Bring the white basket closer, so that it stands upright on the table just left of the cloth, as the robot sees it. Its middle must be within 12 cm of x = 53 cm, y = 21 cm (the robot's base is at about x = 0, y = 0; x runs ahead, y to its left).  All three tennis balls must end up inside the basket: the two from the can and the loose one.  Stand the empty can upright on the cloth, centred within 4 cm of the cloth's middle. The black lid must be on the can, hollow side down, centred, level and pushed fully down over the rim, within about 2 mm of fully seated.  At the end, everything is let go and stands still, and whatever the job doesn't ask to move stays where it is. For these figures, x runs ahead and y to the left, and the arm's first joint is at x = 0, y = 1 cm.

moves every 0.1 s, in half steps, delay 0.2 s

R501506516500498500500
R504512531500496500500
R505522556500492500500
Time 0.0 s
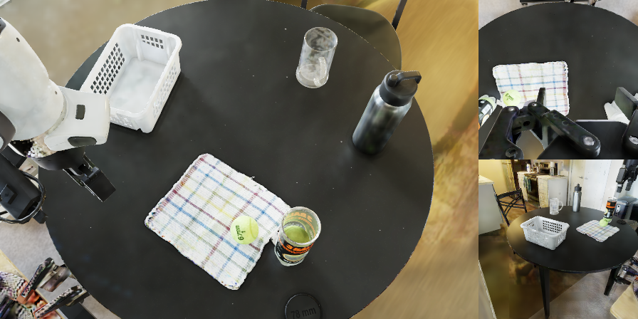C564 R436656315500600500423500564087e357573225

R508528578500490500500
R511532593500488500500
R513530601501488502500
R516530604501490502500
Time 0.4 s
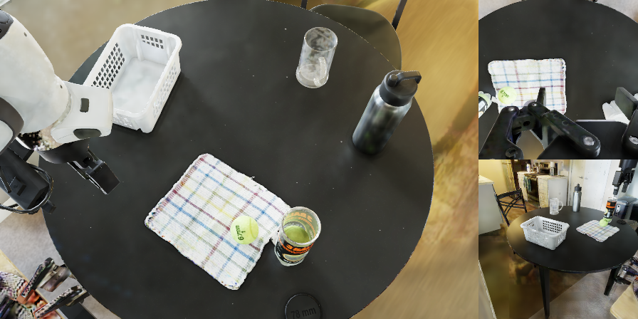C564 R436659320501600500421500561087e360572228

R517528606501490502500
R517528606501490502500
R515528607499488503500
R515530607499488503500
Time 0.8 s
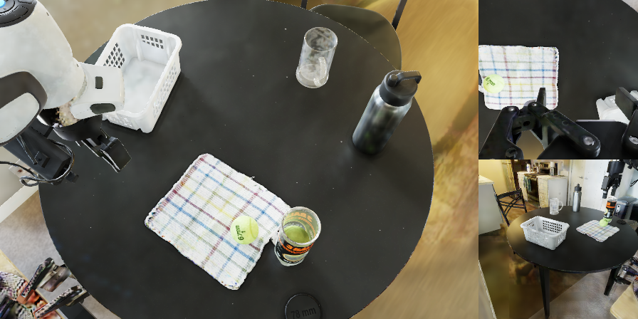C564 R437665334501600500417501556087e368570239

R516530609501488502500
R518530608501488502500
R518530608501488502500
R519530607501488502500
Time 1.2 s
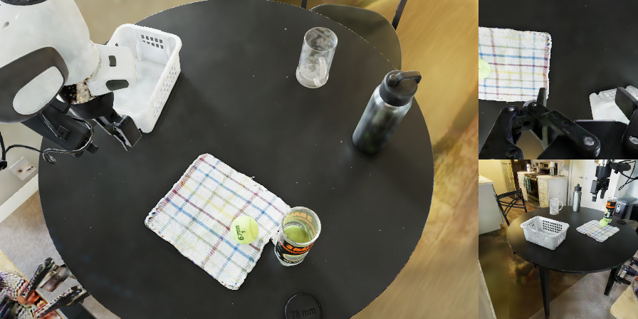C564 R438669345500600500414500551087e375569248

R519530607500488500500
R519530607500486500500
R521530606499486498500
R523530605501486497500
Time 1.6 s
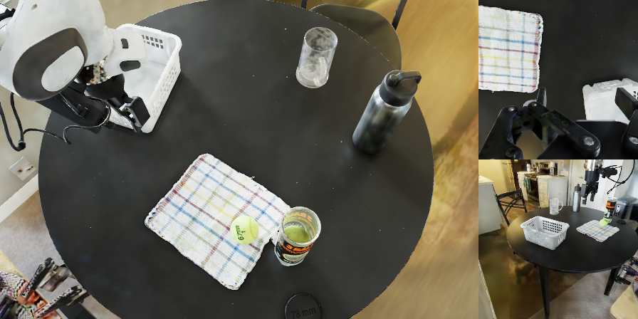C564 R439675359499600500412499547087e383571260

R524530606501486497500
R524530606501486497500
R524532606501484497500
R524532606501484497500
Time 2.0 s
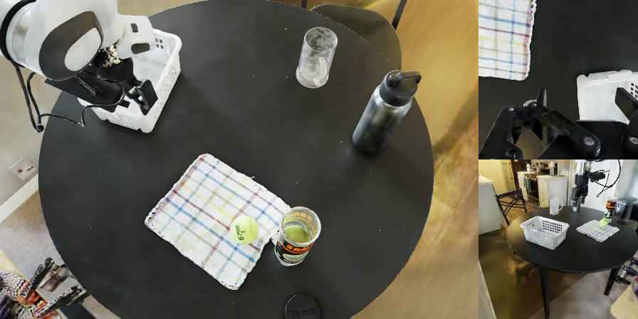C564 R440680372499600500409499542087e390575270

R523530602501484497500
R522522581501488497500
R519518573499490498500
R518512565499490498500
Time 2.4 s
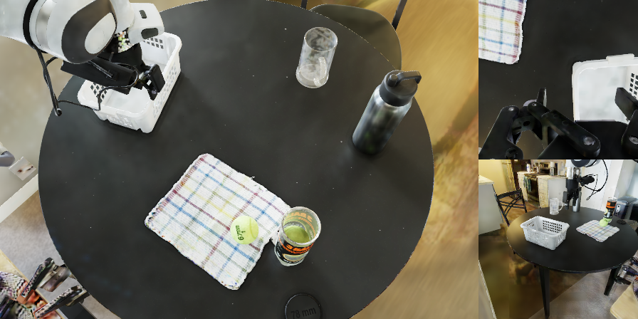C564 R441685384499600500407499537087e395580280

R517508558499490498500
R514506551498490497500
R512502537498492497500
R511502531496494498500
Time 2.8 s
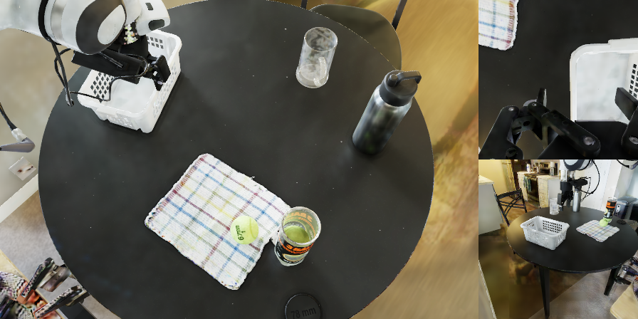C564 R443688391499600501406499534087e398584285

R510500527497494499500
R510500527497494499500
R510500527499494498500
R509500528498494497500
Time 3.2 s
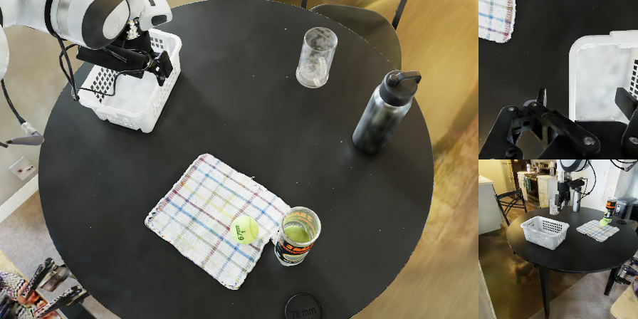C564 R443689395499600501406499533087e399587288

R507500526498494497500
R507498522496494498500
R507496515
R508494512
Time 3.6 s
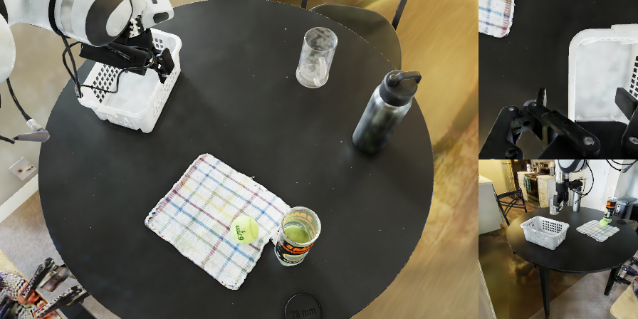C564 R444690397499600501405499532087e400588290

R508494509
R507492507
R507492507
R504494507
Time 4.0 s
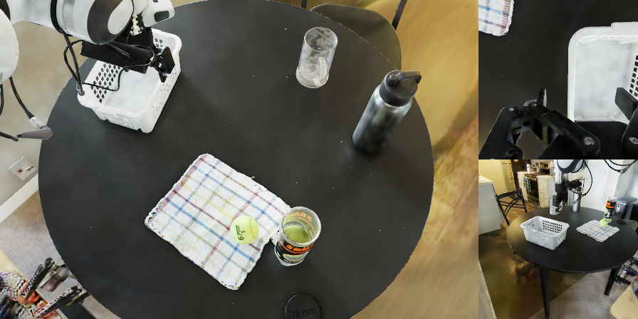C564 R444690398499600500405499531087e401589291

R503496505
R502500503
hold
hold
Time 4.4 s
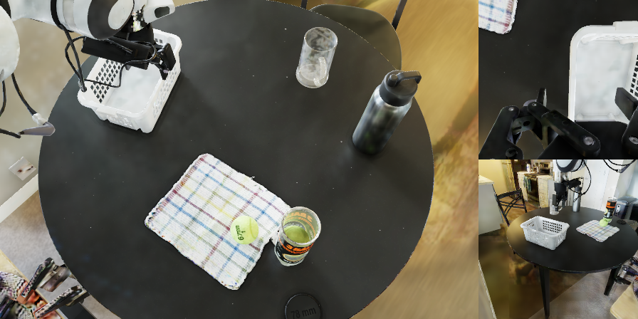C564 R444689399500600499405500530087e401589292

hold
hold
hold
R501512509502500499474
R503524519502500499474
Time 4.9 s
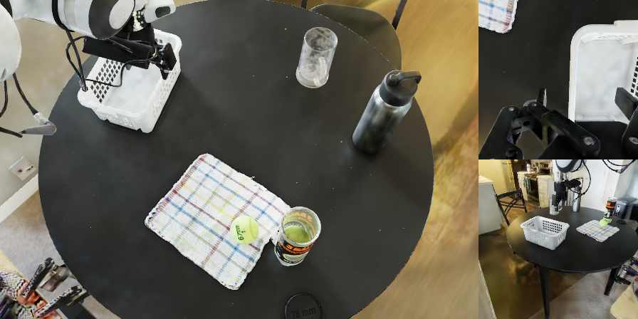C564 R445690399500600499405500530087e401590292

R508542535502500499477
R512558552503500501487
R516570561
R520576568
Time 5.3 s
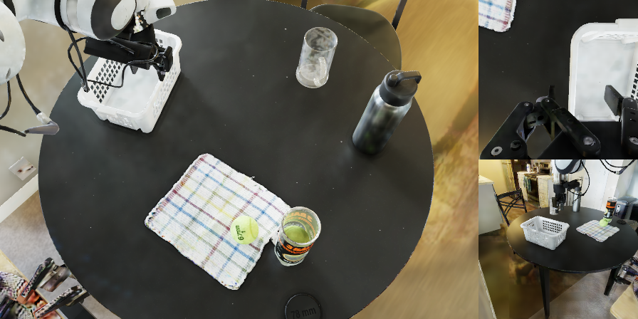C564 R445692400500600498404500529063e402592294

R521580565
R520582561
R518582550505504497500
R515580541505504497500
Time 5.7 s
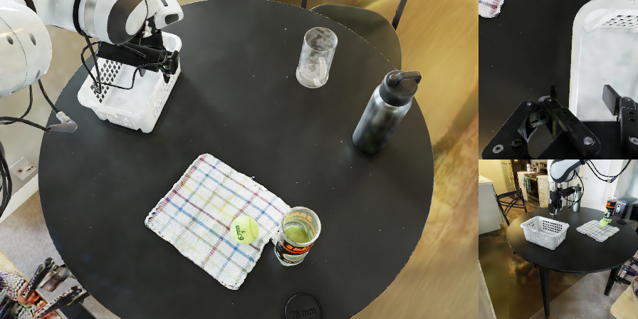C564 R446703407498600498404499528061e405600301

R514572529504504495500
R511562521504504495500
R511538517504506495460
R509518513504506495460
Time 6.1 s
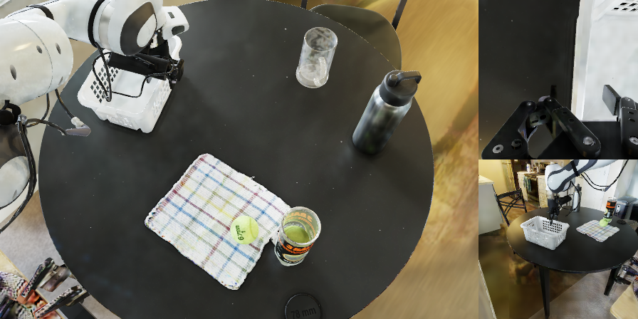C564 R447715411498600498404499528061e407608306

R510504512504506495460
R509498511504506495460
R509498511504506495460
R508500509502506496469
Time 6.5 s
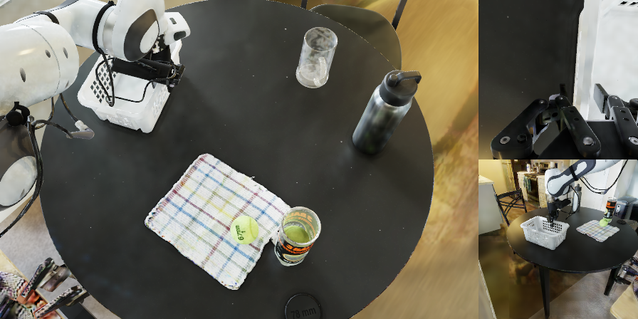C564 R447719412498600498404499528035e408611307

R506500506502504496479
R503502505502502499486
R504502502502502499486
R503504501502502499486
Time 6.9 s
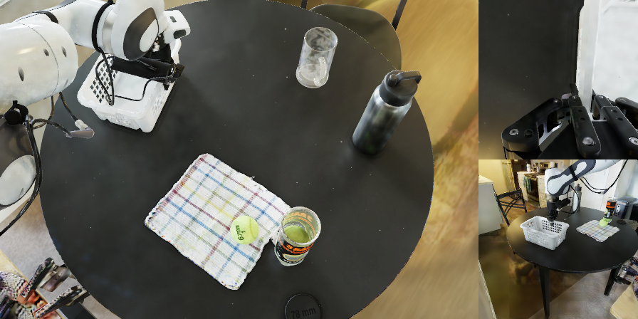C564 R448718412499600499404500529014e407611307

R503504501
R502504499
R499504498
R499504498
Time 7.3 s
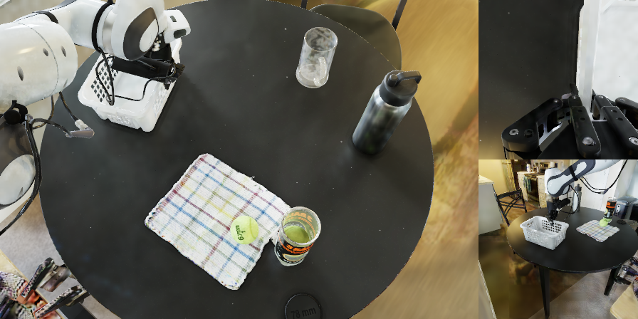C564 R448718413500600500405500530014e407611307

R499486498
R498468497
R498450497
R498434497
R497440495
R495452492
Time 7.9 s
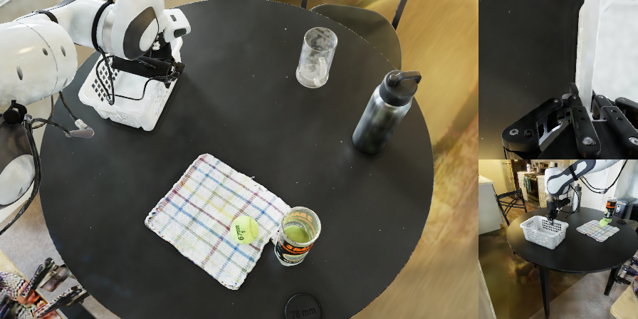C564 R449716414501600501405500530013e407610307

R491466487495498503490
R490474485495498503490
R489474486495498503490
R489474486495498503490
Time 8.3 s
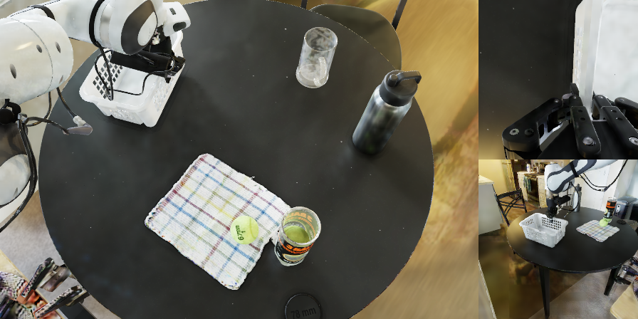C564 R449713414501600502405501531013e407609306

R491474489
R493480493
R493488497
R494498499
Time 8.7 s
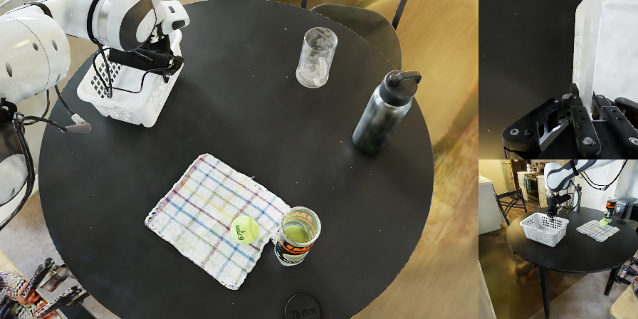C564 R449711413501600500405501531013e406608306

R496504501
R496506501
R497506502
R497506502
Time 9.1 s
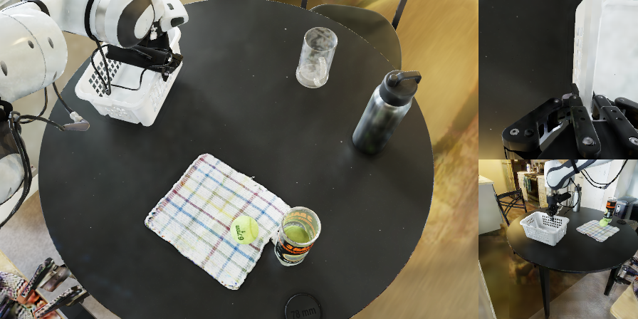C564 R448709413501600500405501530013e406607305

R498506501
R500506500
R500506500
R503504501
hold
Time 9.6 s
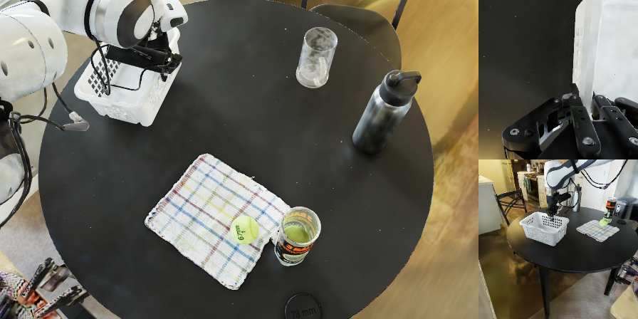C564 R448710412500600500405500530013e406607305

hold
hold
hold
hold
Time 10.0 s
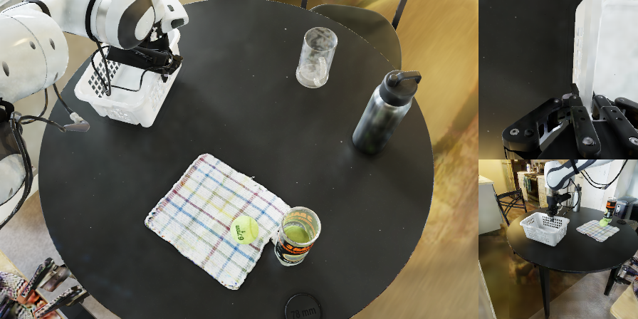C564 R448710412500600499405500530013e406607305

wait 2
R494500499500490500490
R491500494500480500490
R485500488500466500490
R481500479500456500490
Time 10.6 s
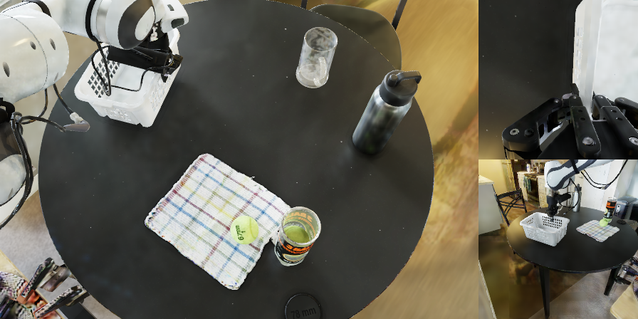C564 R447710413499600500403499526013e407607305

R481498472499450498490
R480494465499446496490
R479492461498444494490
R478490459498444494490
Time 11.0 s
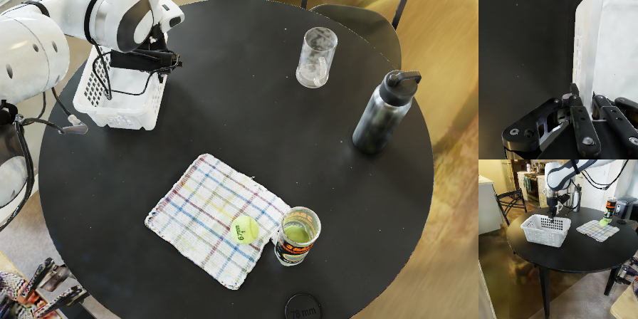C564 R444711412497600501400497504013e407606304

R479490456498444494490
R480490458498444494490
R482490457498444494490
R482490457498444494490
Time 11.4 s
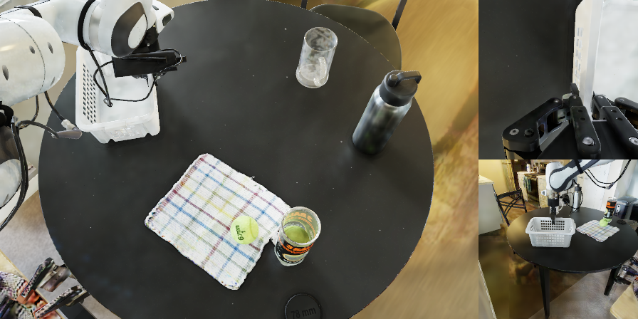C564 R441712409497600501402497479013e407603302

R482490457498444494490
R482490457500444493490
R482492457500444493490
R482494457500444493490
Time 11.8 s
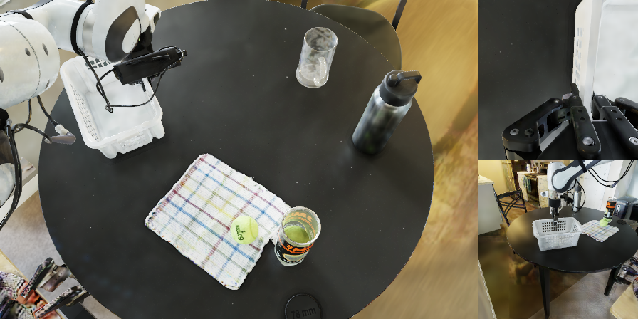C564 R437711406497600500412497453013e407600299

R482498457498444494490
R482500457498444494490
R483512459498444494490
R484524460500446493490
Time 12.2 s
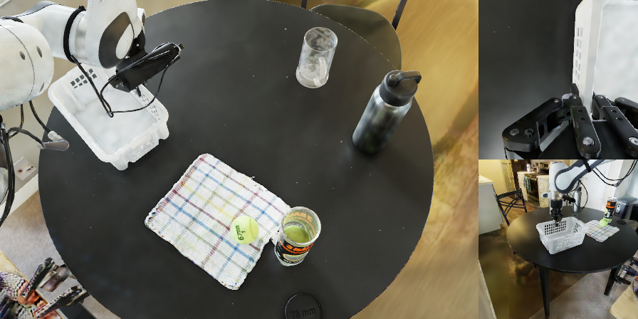C564 R434712402497600500428498430013e407597296

R491536468500460493490
R497544473498474494490
R501530480498486494490
R506522487498490494490
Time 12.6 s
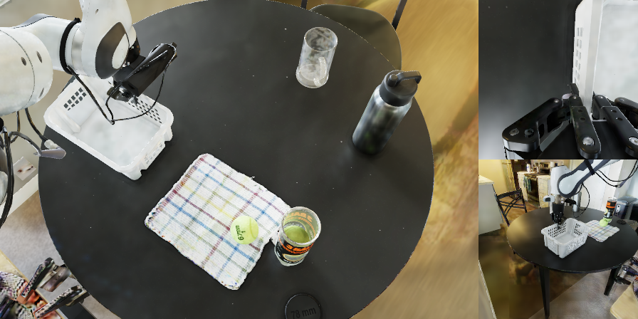C564 R431716399497600500447499415013e408596295

R507520486498494494535
R508518487498494494535
R508518487499494496534
R508514490499496496525
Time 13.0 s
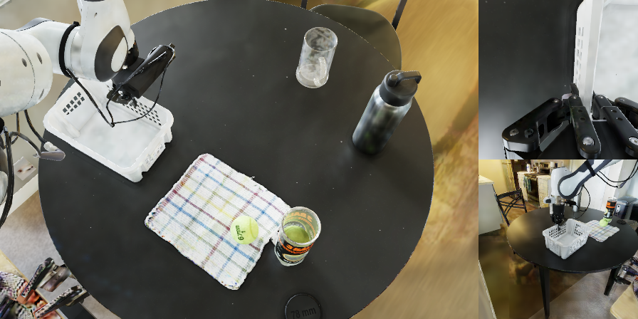C564 R430717398498600500450499414022e408596295

R507510493499498496516
R505504497501500497507
hold
hold
